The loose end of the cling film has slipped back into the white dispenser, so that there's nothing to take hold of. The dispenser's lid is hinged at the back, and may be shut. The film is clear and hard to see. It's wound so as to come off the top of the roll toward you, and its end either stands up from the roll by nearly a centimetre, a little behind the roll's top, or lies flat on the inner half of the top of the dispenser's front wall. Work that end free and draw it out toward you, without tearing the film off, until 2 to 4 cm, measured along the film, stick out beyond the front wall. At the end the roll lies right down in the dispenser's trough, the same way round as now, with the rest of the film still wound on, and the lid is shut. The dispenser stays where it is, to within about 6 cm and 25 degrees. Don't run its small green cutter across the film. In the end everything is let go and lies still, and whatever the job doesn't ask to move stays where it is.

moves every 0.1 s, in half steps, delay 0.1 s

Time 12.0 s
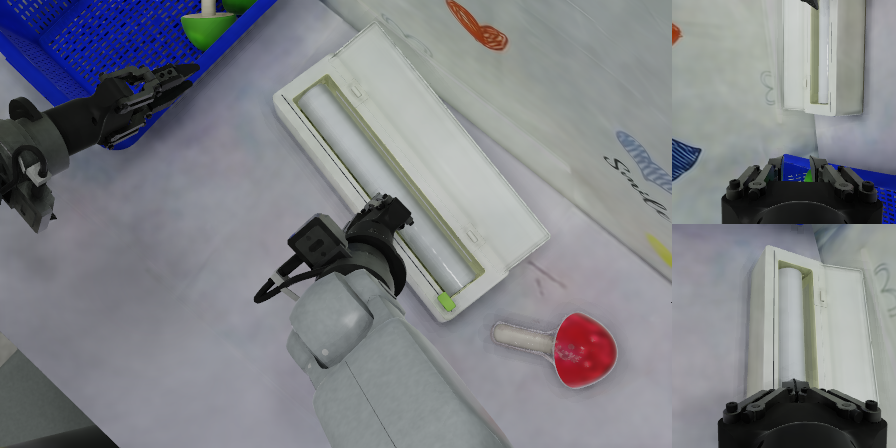C581 R513745295515582555568451554000e529608208 L462720325568550553461587469031e329698256

R474506477506500493500
R479510477502500495500
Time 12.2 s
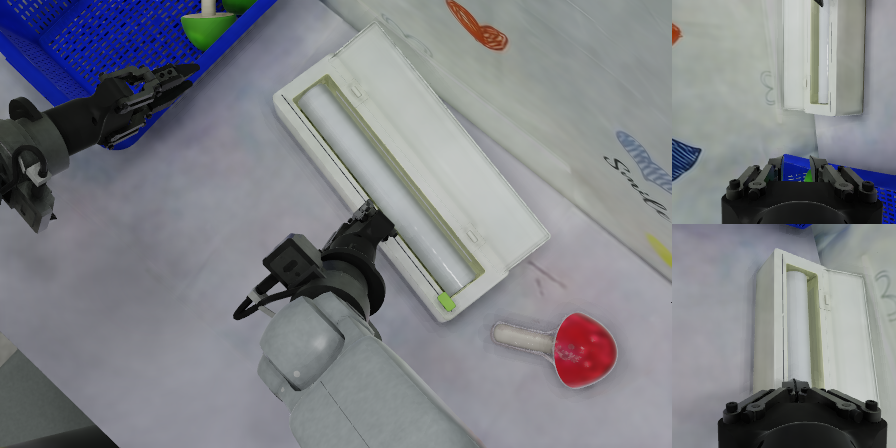C581 R510746293517580557567448553000e529610209 L462720325568550553461587469031e329698256

R485506482506500493500
R479510479504500494500
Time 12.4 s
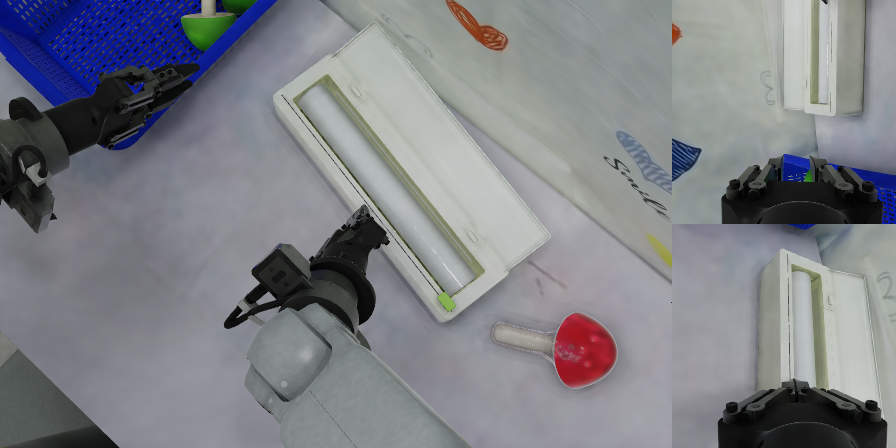C581 R509746292520578560565444551000e530612209 L462720325568550553461587469031e329698256

R486508484
R488506488501500497500
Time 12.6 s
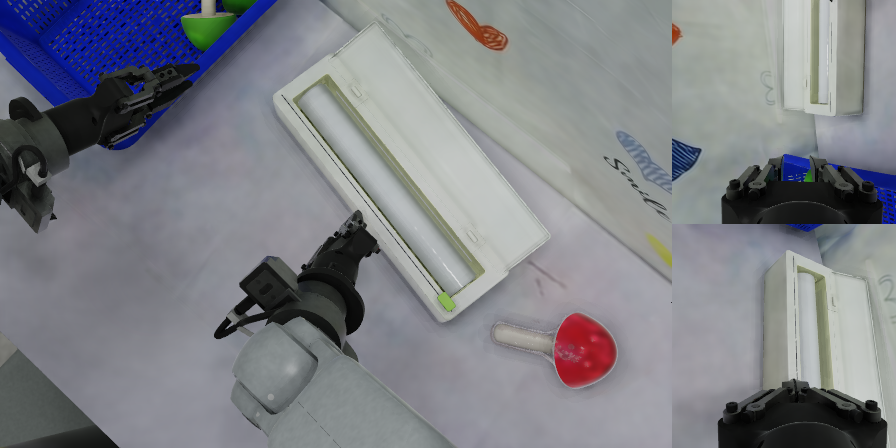C581 R507746290521577560564443551000e530613209 L462720325568550553461587469031e329698256

R490504492503500497500
R485508487502498495500
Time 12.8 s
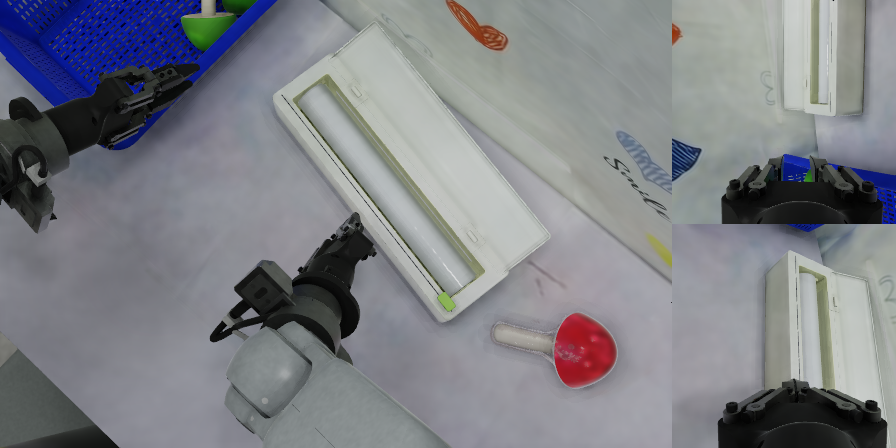C581 R507746290522576561564441550000e530614210 L462720325568550553461587469031e329698256

R487506486
R486506484501500497500
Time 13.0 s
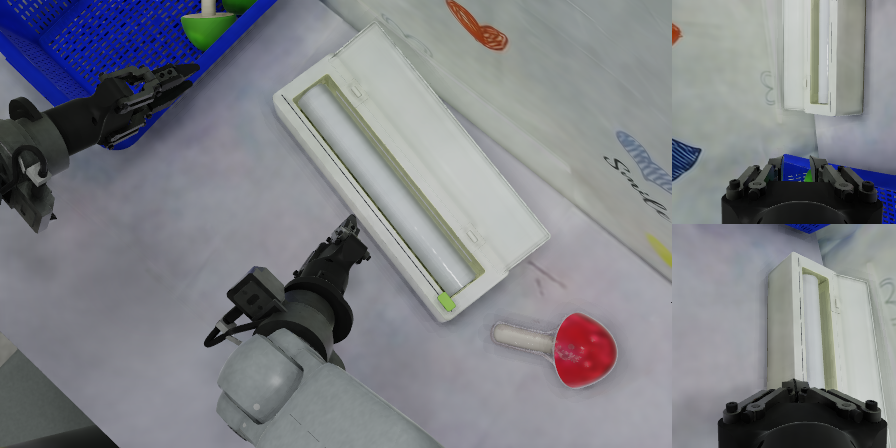C581 R505747289523575562562440550000e530616210 L462720325568550553461587469031e329698256

R491504491
R492506493
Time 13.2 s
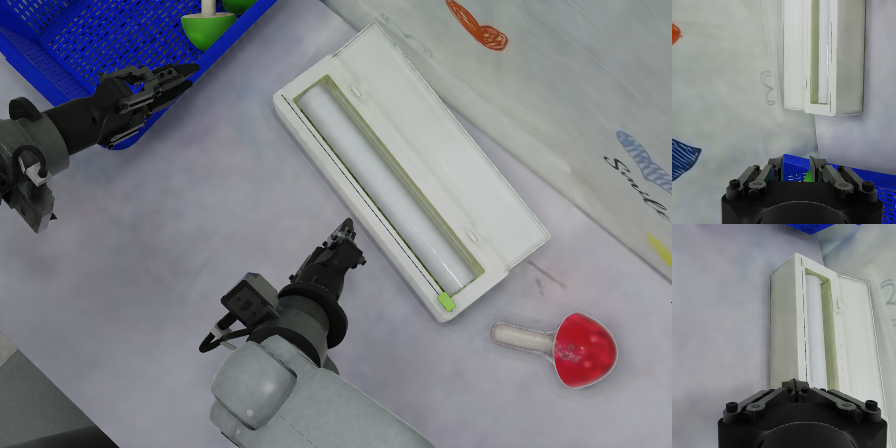C581 R505747288524574563562439549000e530617210 L462720325568550553461587469031e329698256

R498502496
hold
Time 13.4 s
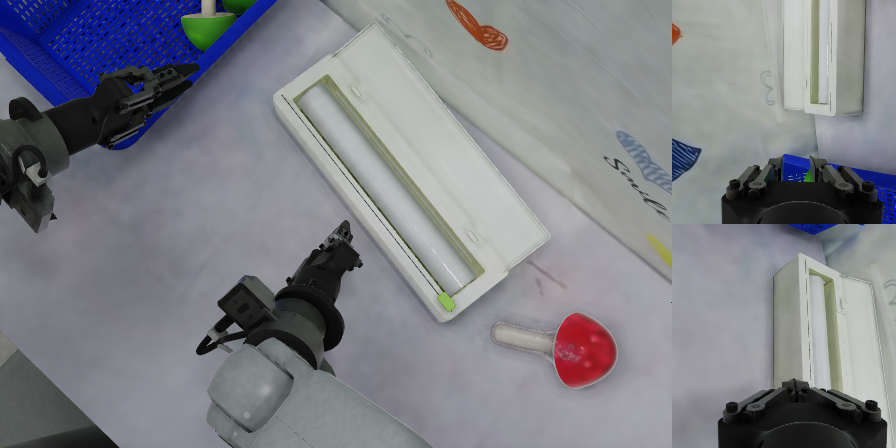C581 R504747288524574562562439549000e530617210 L462720325568550553461587469031e329698256

hold
R515490509497500503517
R531480521493500508517
R553474535493502510527
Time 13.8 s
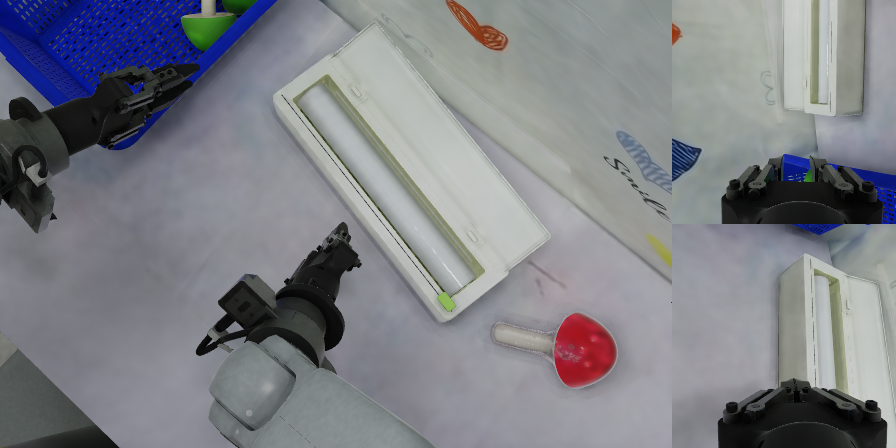C581 R505747288520578559564443552013e530614210 L462720325568550553461587469031e329698256

R560476541495504509517
R559488539496504506510
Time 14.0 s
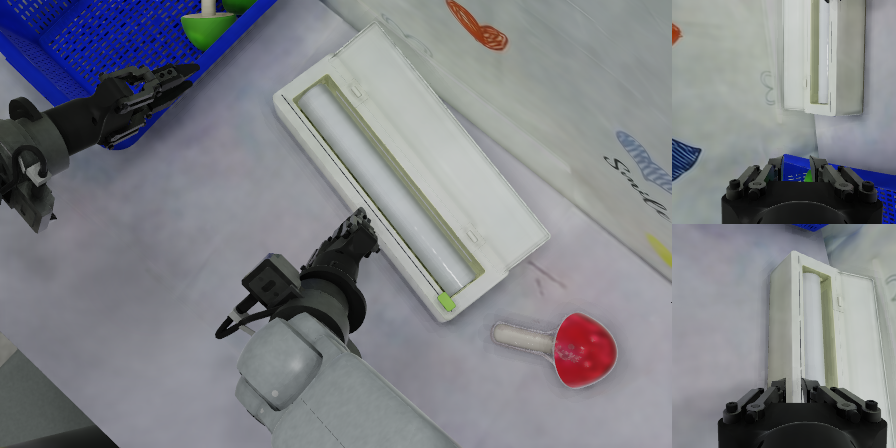C581 R508746291518580558566447553023e530611209 L462720325568550553461587469031e329698256

R555496539498502505500
R550504537497502503500
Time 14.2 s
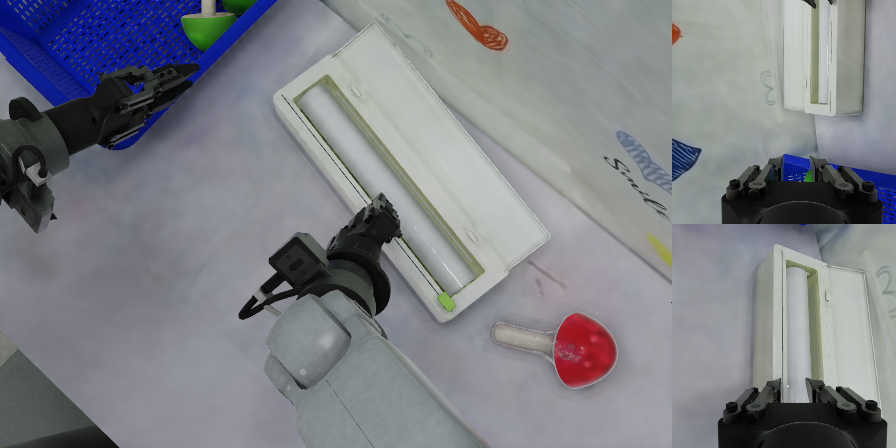C581 R514746295516582556568450554029e529609208 L462720325568550553461587469031e329698256

R544508535497500503500
R527504525
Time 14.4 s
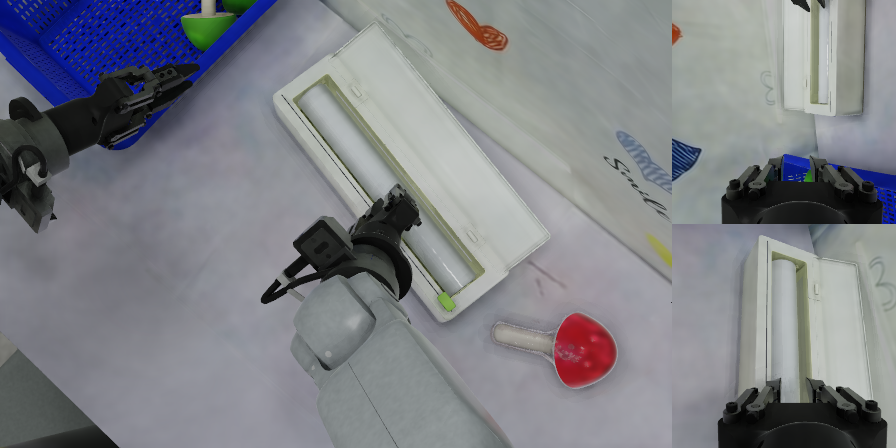C581 R518747297515582555569451554029e529609209 L462720325568550553461587469031e329698256

R517506512
R508512507
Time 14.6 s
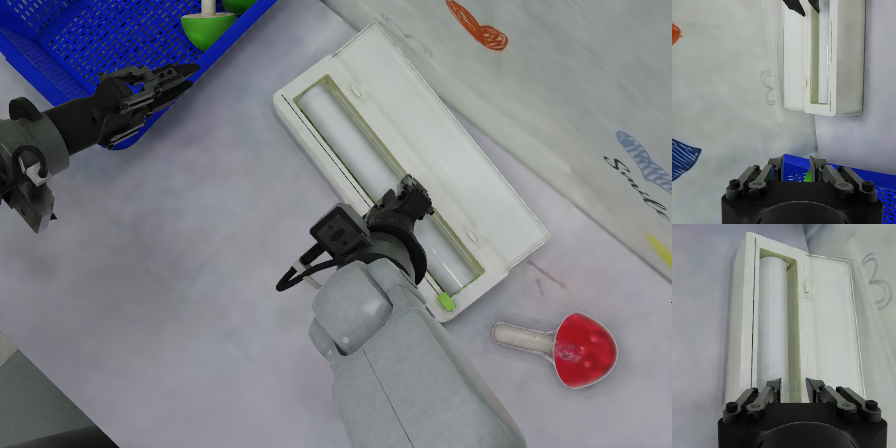C581 R520747299515582555569452554029e529609209 L462720325568550553461587469031e329698256

R507516506
R505518502e504520498
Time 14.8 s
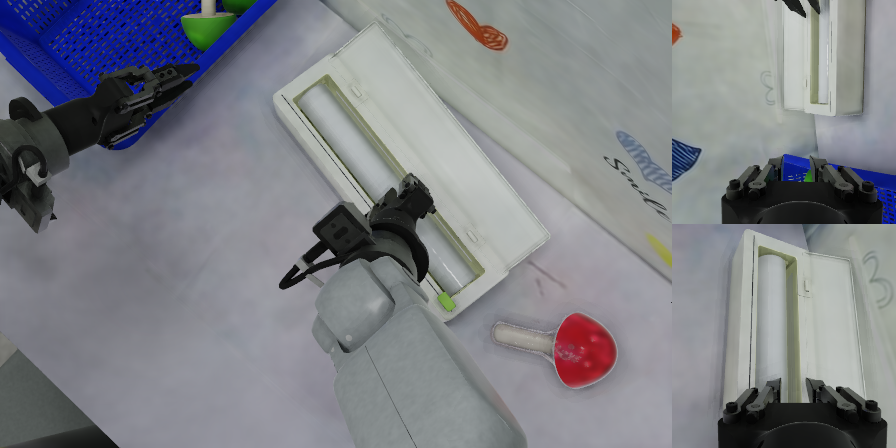C581 R521748300515582555569452554029e529610210 L462720325568550553461587469031e329698256

R497512497e505514496
R491506491
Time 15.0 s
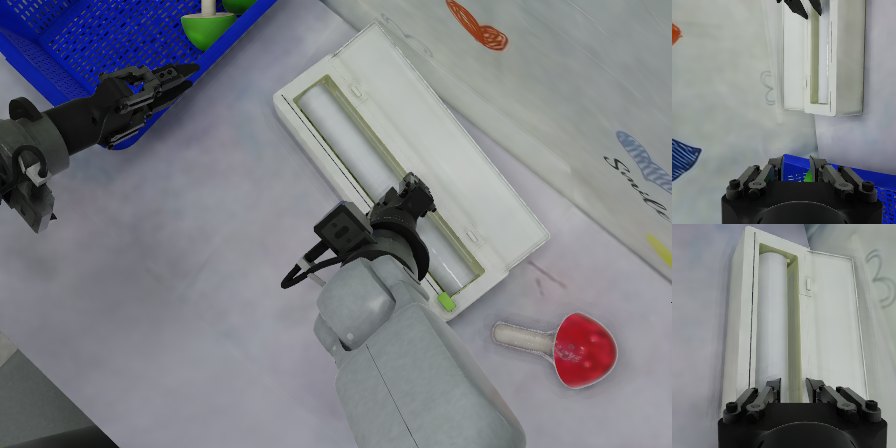C581 R521749301515582555568451554029e529611210 L462720325568550553461587469031e329698256

R489504485
R487504486
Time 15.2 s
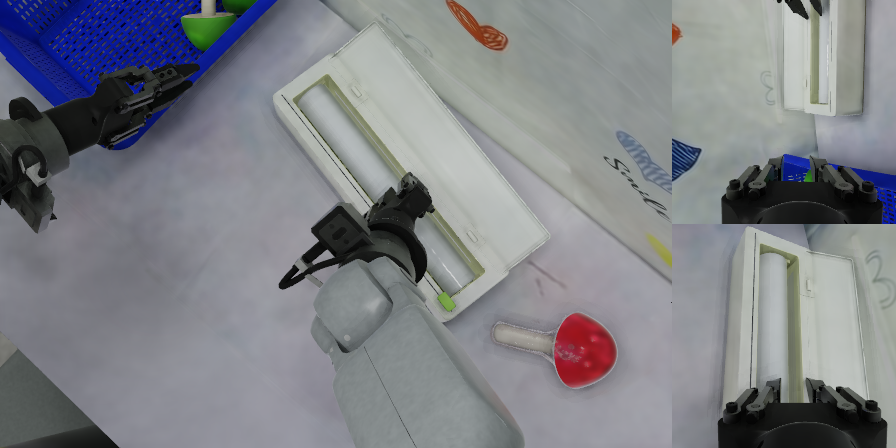C581 R520749300515582555568451554029e529612210 L462720325568550553461587469031e329698256

R490504487
R493496490
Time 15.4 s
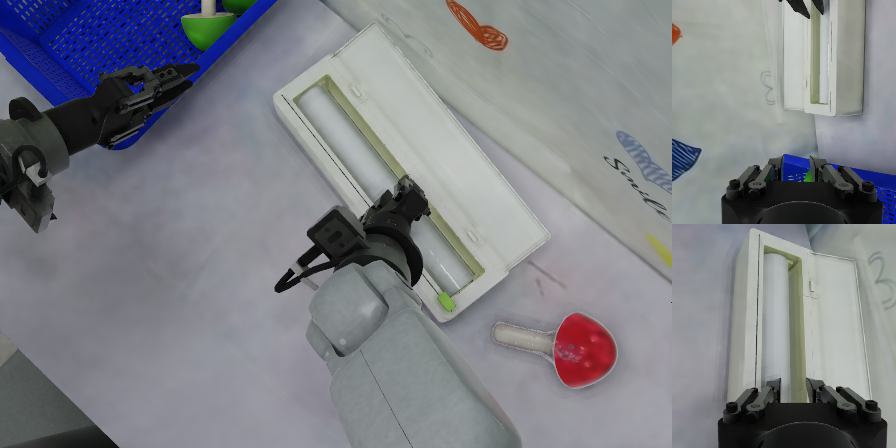C581 R519749299515582555568451554029e529612210 L462720325568550553461587469031e329698256

R497488493
R502490495
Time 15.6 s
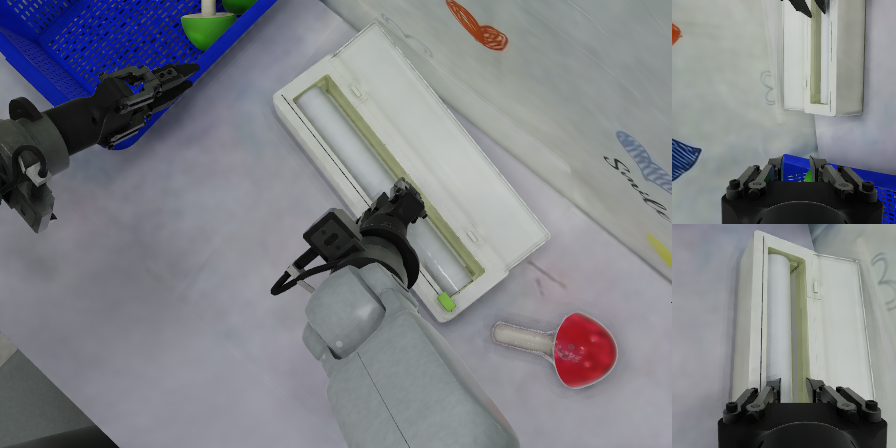C581 R518749299514582555569452554029e529611209 L462720325568550553461587469031e329698256

R504494500
R504498500
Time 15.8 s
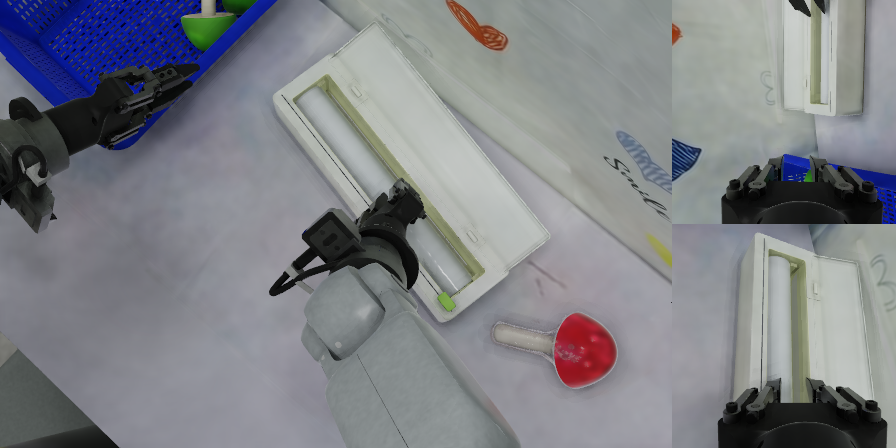C581 R518748298514582555569452555029e530611209 L462720325568550553461587469031e329698256

R504498498
R504498498
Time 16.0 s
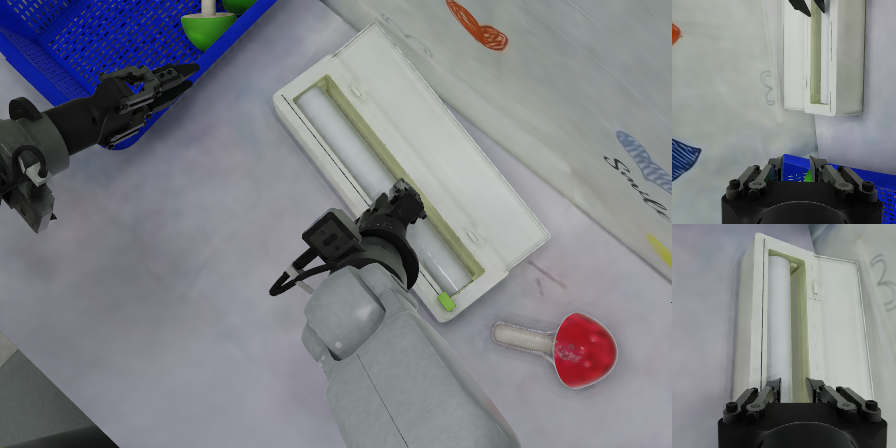C581 R518748298514582555569452554029e530611209 L462720325568550553461587469031e329698256

R504498500
R504498500
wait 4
R503500501494502507491
R506500504490502511491
R512494512492502510488
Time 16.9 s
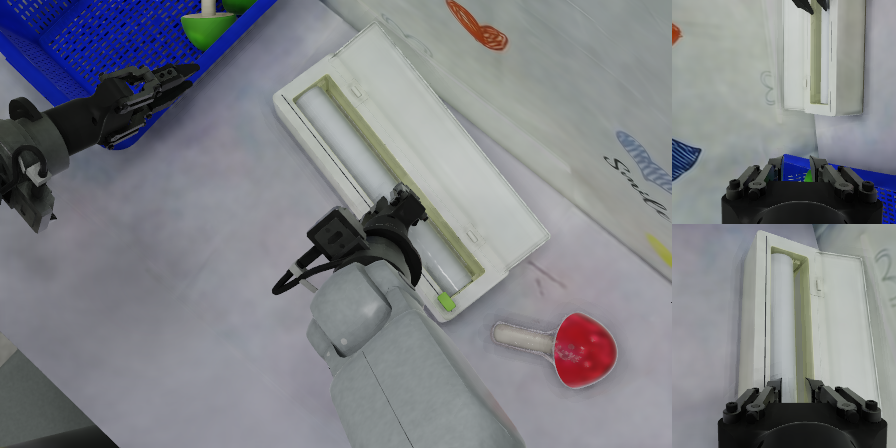C581 R518749297512585552571457556025e530610209 L462720325568550553461587469031e329698256

R510496513494500511493
R506500513495500509492
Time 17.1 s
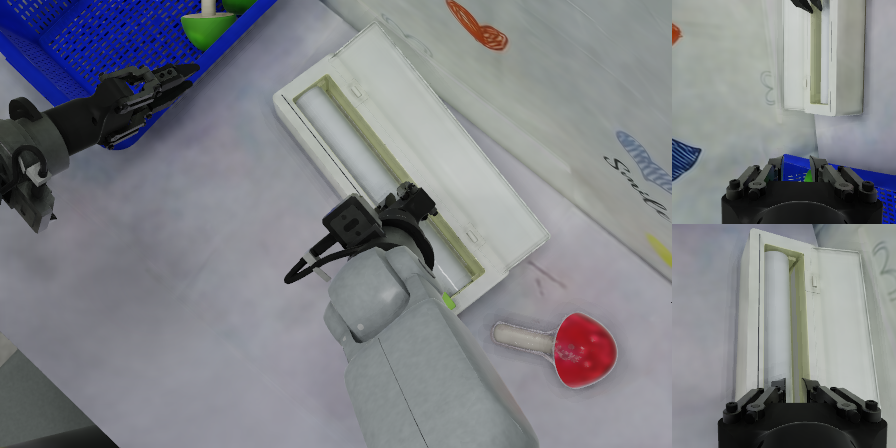C581 R519749298507587548573463557017e529609208 L462720325568550553461587469031e329698256

R508502512496500506495
R501508513
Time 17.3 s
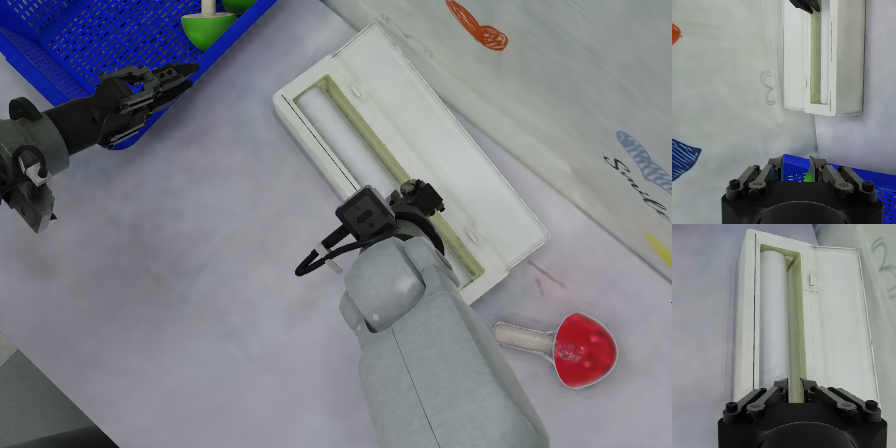C581 R521749298506588547574465557014e529609209 L462720325568550553461587469031e329698256

R500512511
R496518506
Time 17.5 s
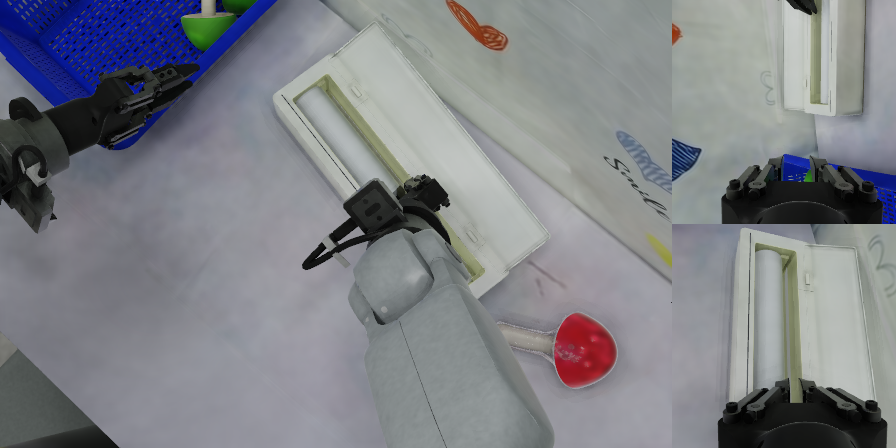C581 R522749299505588546575465557012e529609209 L462720325568550553461587469031e329698256

R496520506
R495514504
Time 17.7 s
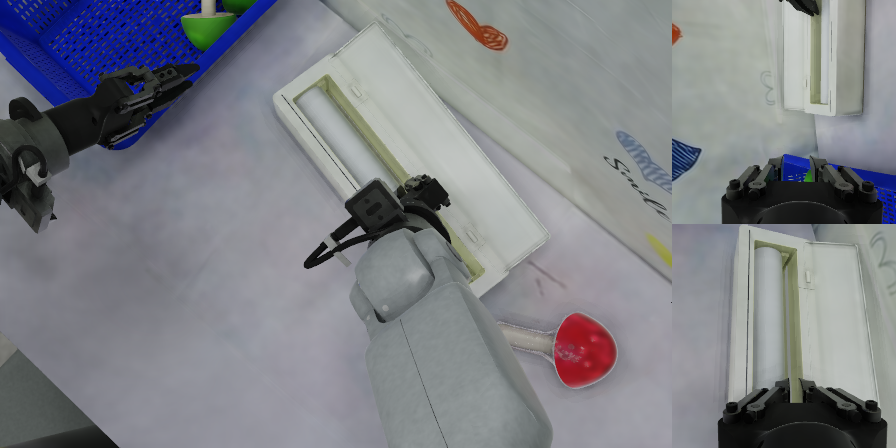C581 R522751300505588547575465557012e529610210 L462720325568550553461587469031e329698256

R495508502
R493502503501498502488
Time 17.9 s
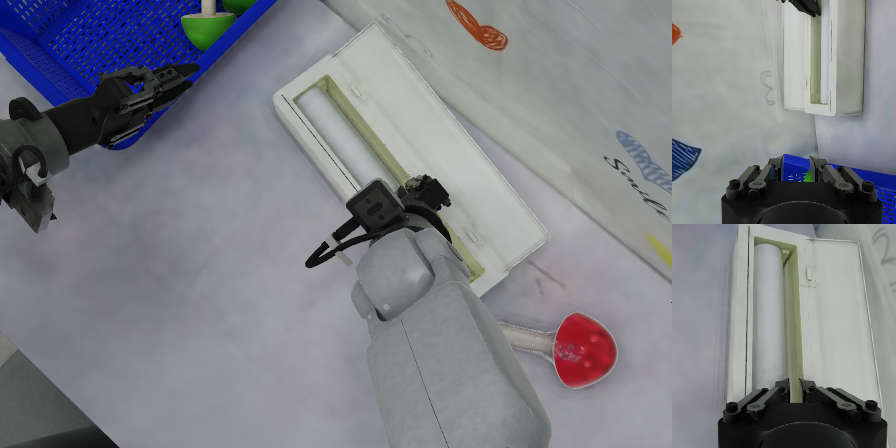C581 R522752300505588546575466557012e529611210 L462720325568550553461587469031e329698256

R493502503501500502488
R494502501500500500494
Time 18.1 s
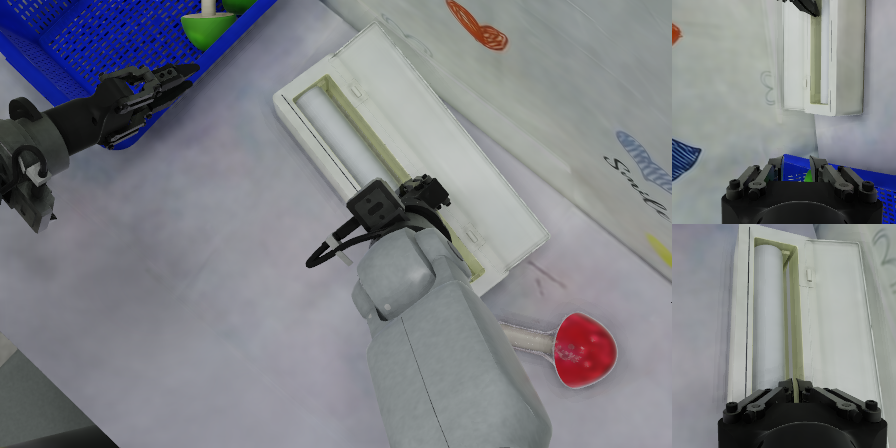C581 R522752300505588547575466557004e529611210 L462720325568550553461587469031e329698256

R494502501
R494502501
